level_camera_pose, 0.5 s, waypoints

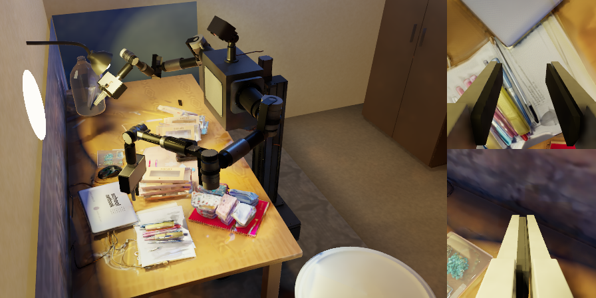R -653 1028 1925, -64 57 -51, -67 -10 73, 0. L -367 1155 1345, -3 100 2, 27 -1 96, 26. Base. Head 9 52. Camera 1300, 0 56 83, 100 0 0
R337757731436557449433490573000 L408789586497600502527499596026 B500500500 E500500

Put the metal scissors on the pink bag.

L425805552499600501464499593026 E499500
